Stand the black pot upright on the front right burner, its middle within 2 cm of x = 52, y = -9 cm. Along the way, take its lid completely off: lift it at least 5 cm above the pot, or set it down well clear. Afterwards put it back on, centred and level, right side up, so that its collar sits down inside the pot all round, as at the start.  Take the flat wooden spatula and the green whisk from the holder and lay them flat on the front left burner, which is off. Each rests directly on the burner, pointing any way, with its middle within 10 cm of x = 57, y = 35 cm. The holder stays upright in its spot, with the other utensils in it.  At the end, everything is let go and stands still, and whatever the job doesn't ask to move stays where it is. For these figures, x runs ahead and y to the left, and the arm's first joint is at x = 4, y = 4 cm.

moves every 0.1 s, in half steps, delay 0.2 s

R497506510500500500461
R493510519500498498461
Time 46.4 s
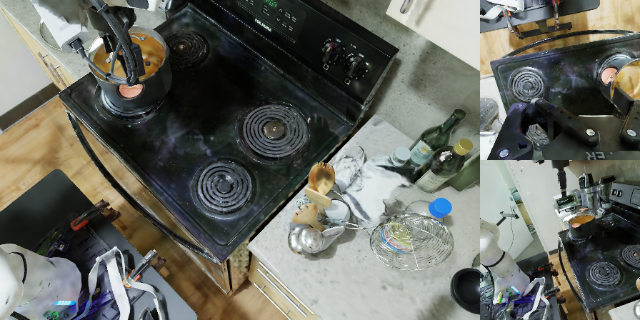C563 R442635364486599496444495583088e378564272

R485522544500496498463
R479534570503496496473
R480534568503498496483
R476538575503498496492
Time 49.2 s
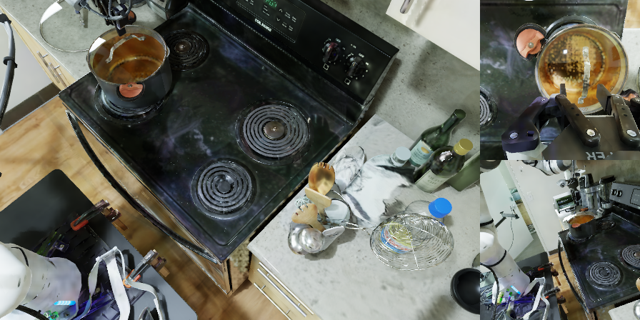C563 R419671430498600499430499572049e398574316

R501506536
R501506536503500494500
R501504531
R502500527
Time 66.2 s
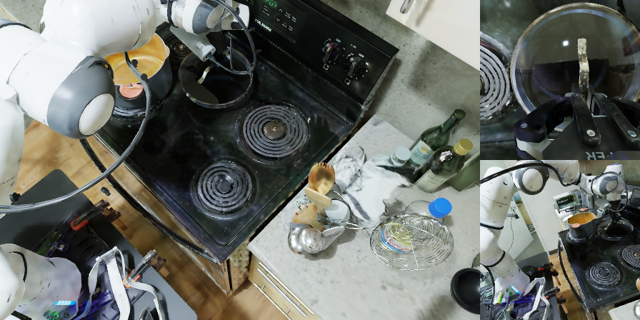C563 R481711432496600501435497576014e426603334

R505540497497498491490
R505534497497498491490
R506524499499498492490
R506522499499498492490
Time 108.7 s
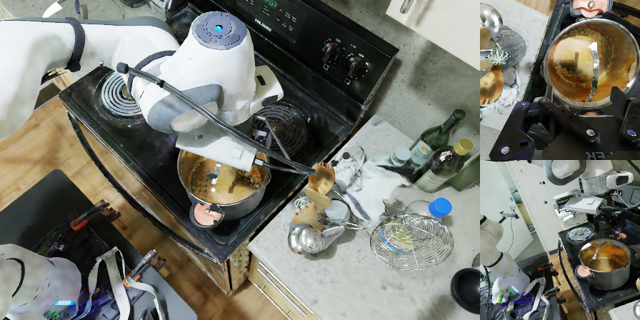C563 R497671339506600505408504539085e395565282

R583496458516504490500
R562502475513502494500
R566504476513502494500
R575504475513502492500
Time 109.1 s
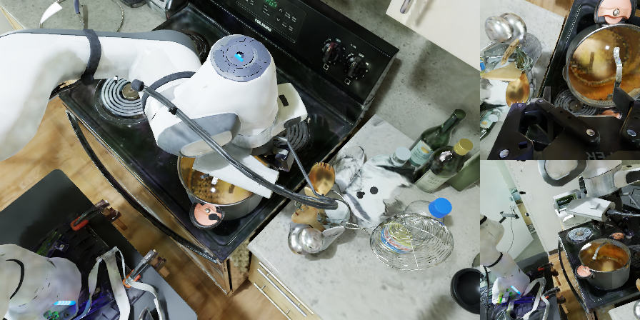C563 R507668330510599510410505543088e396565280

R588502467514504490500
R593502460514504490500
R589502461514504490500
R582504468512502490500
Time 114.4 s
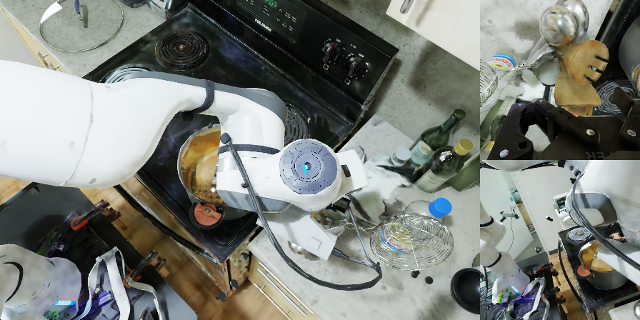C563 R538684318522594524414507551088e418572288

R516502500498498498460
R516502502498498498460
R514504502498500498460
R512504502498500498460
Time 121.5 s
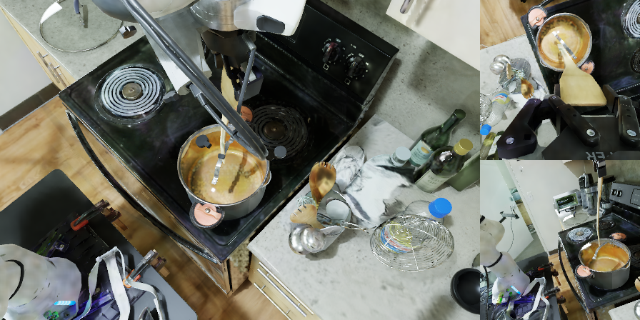C563 R493617343500599514455487589063e388564278

R451508580500530526490
R449512581500530526490
R449518581500530528490
R447520585500532528490
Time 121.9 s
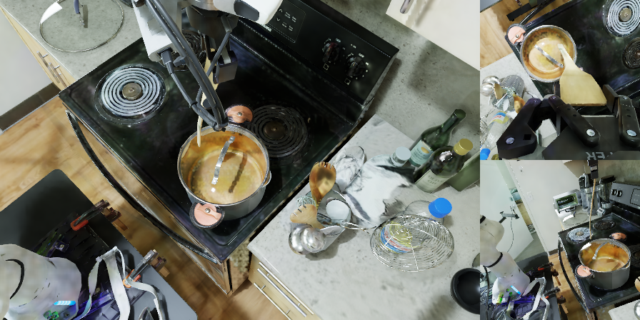C563 R486618353492599514471484594063e390564281

R447526585500530528490
R445530585500530526490
R445534583500528526490
R458528564501522520490
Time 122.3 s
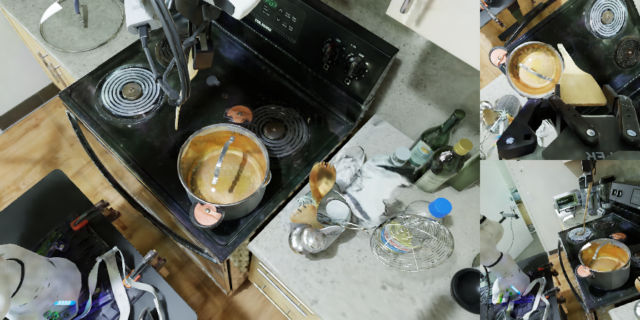C563 R478622364485598516487482598063e391564283

R460534563501520518490
R458540566501522518490
R452548574503524519490
R462540563502518516490
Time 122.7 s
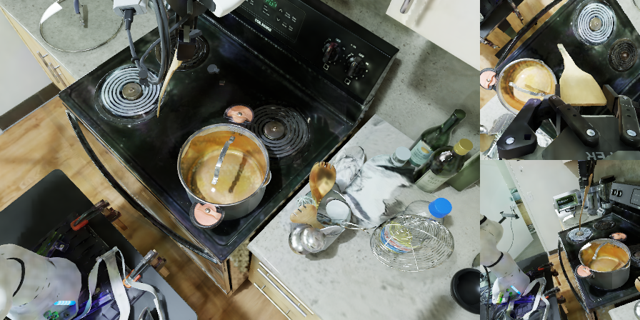C563 R471627373478596516499483599063e393565286

R462544563502520516490
R460544567504522517490
R454550574503524519490
R462542561502518514490
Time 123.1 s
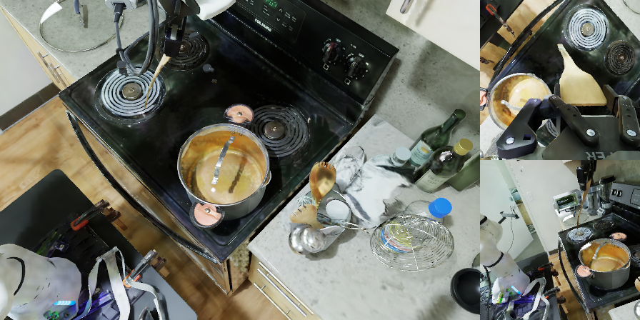C563 R464633381474595518509484598063e394565287

R460544561502518516490
R458544564502520516490
R452550574503524519490
R462540561504520517490
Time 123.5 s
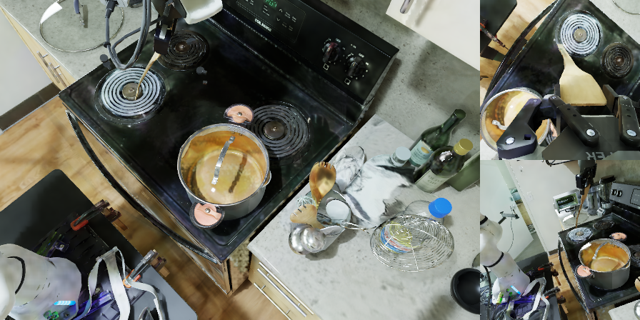C563 R459639388471594519517485597063e395565289

R460542563502520516490
R460544565501522518490
R454550574501524518490
R462540561502520516490
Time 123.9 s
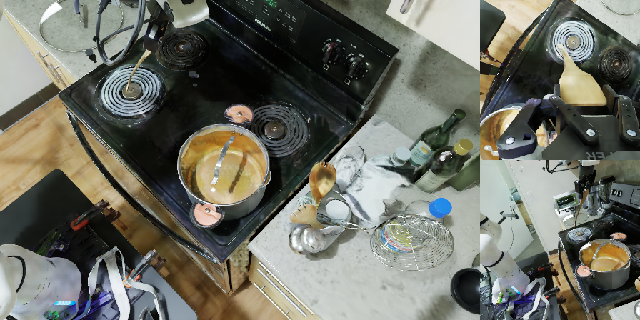C563 R452646397467592522528487595063e396566292

R460544563502520516490
R460544567503522519490
R454548574503524519490
R462540561502520516490
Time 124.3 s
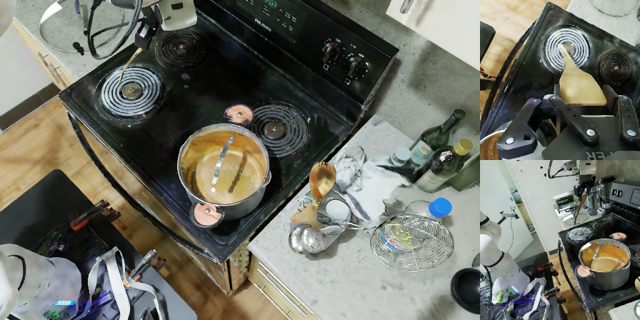C563 R446653405464590525537489592063e398567295

R460542563502520516490
R460544567501522518490
R454548574501524520490
R462540561501520518490
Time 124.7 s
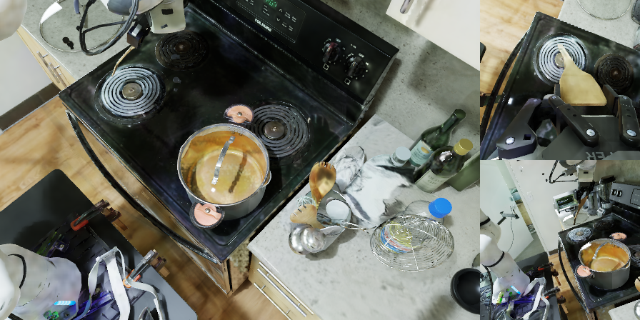C563 R440659412462588528545491589063e399568298

R462544563501520518490
R460546567501522518490
R454550574501524520490
R462540561502520516490
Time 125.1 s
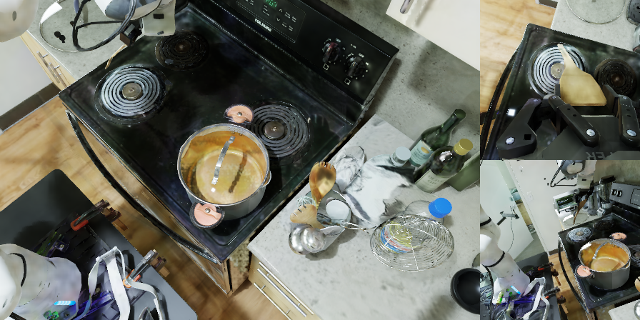C563 R434666420459586531553494585063e401570303

R470552554502518516490
R474564549502516514490
R477572545502516514490
R494582527500514512490
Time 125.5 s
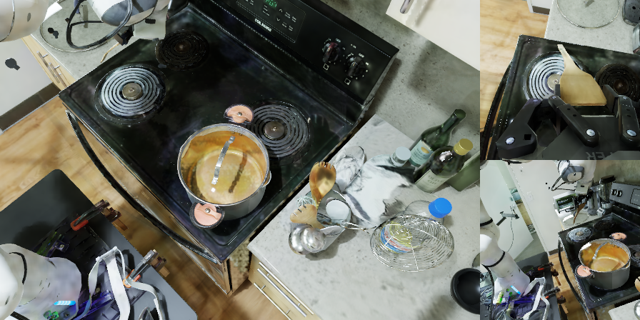C563 R428673427458584535559497580063e403572307

R511586510500510510490
R520574501503508509490
R532570491503504509490
R541570480505504507490
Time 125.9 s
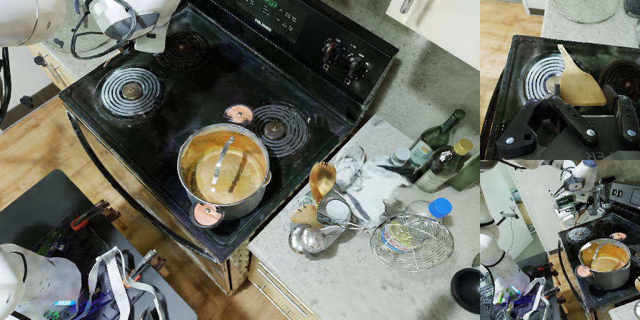C563 R427685429457583535563499578063e407575312

R541562480505502507490
R542572478505502505490
R540580480505502505490
R533576485505502505490
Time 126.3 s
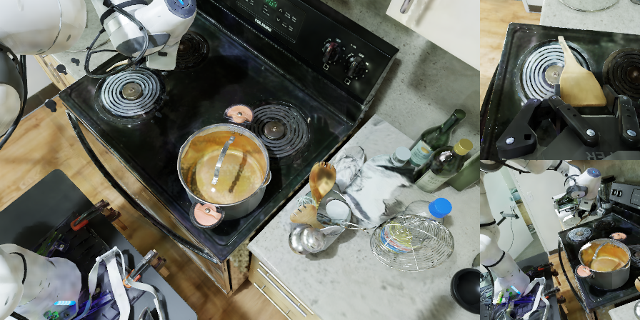C563 R432694425457583536564500577063e411577315

R530582486505502505490
R528588488503502505490
R526580492503504505490
R523584493505504507490
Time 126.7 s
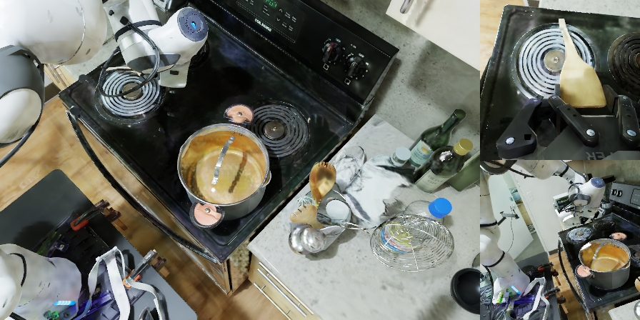C563 R437705421457583536563500577063e415581317

R520582499505502507490
R518576501505502505490
R517560507505502505490
R514550512505504505490
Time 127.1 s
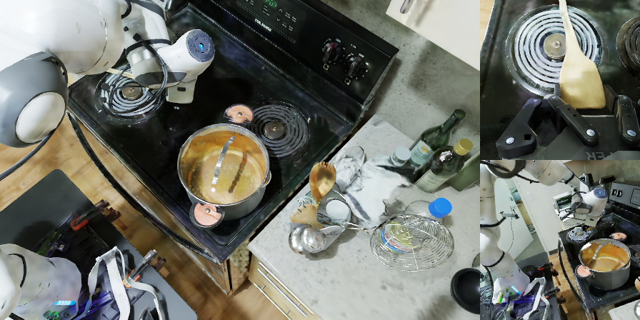C563 R440717418457583535563501577062e419585320

R514542516507504505490
R514536516507504505490
R514534516507504505490
R513526518505504505490
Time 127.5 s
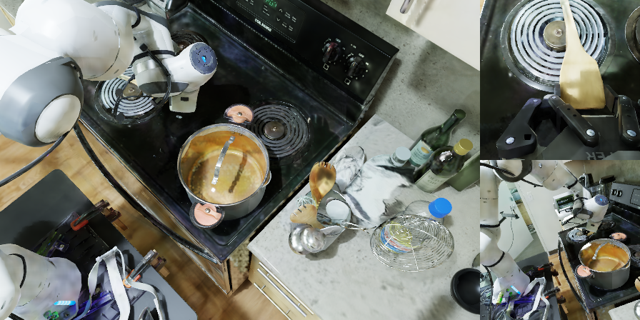C563 R440724416457583535563501577062e422588322

R513524518505504505490
R513524518505504505490
R514526516505504505490
R512528516507504505490
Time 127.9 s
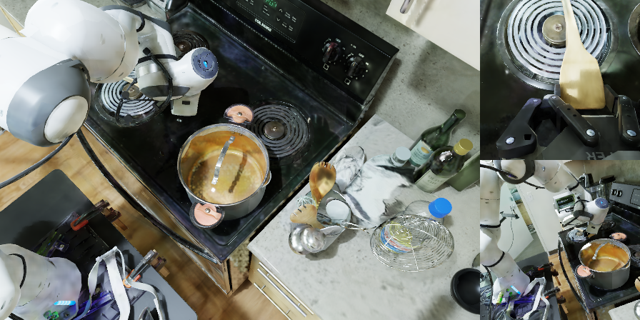C563 R441727416456583535563501577062e423590324

R512524516507504505490
R512518516507504505490
R511512518505504505490
R509508518505504505490
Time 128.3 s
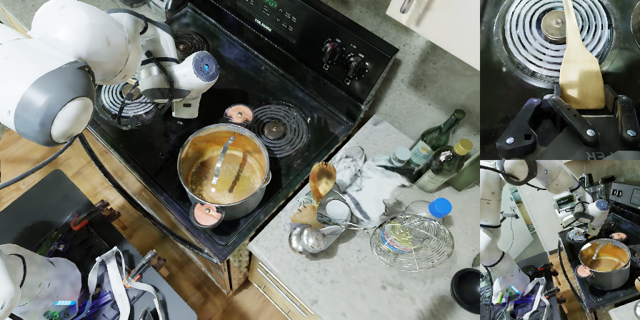C563 R441730416456583535563501577062e424592325

R509506518505504505490
R508504515505502505490
R504502513503502505490
R501500508
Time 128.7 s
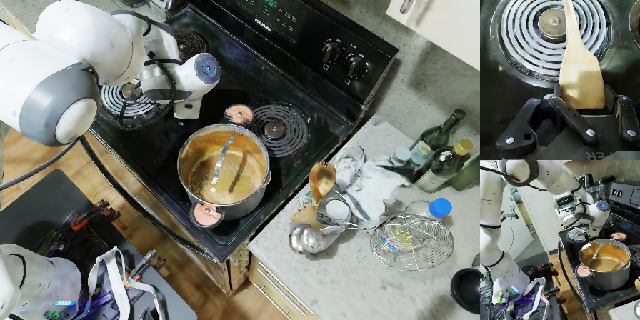C563 R442731417456582536564500577062e425593325

R495498505
R494496501
R494494499
R496496497
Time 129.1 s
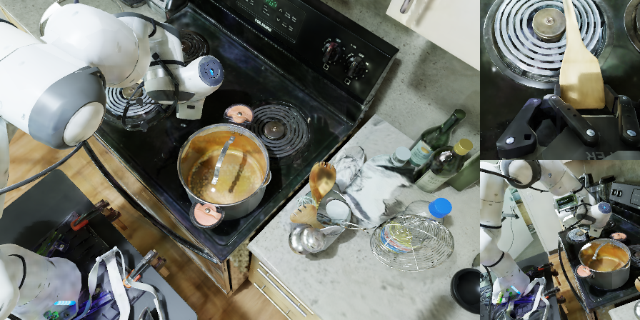C563 R443732419456581538565500576062e427595325

R497496495
R497496495
R499496496
R501496496
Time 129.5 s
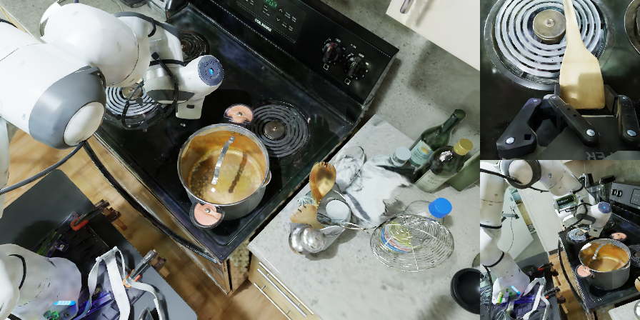C563 R442732419455581538565500576062e427595325

R501496496
R501496496
R501496496
R501496496
R501498496
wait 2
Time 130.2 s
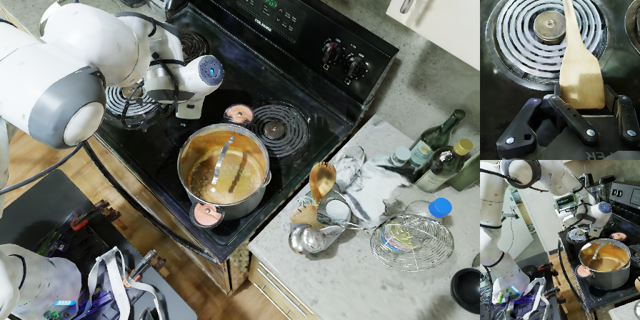C563 R442731419455581538565500576062e427594325

hold
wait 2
R498500498500500500514
R498500498500500500513
R498500498500500500513
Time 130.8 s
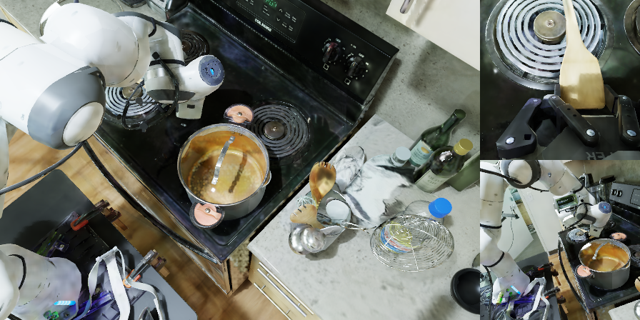C563 R443731419455581538565500576062e427594325

R498500498500500498507
hold
hold
hold
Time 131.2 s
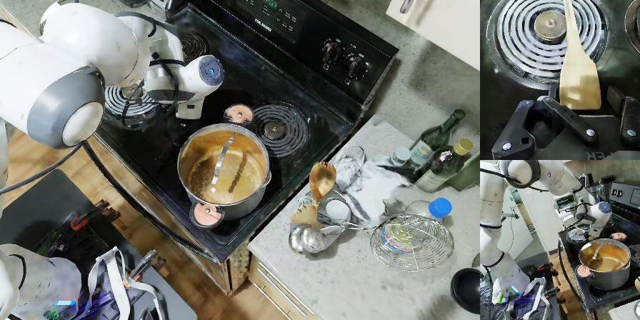C563 R442731418455581538565501576075e427594325

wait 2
R502502502
R502502502
R509492497
R513482494
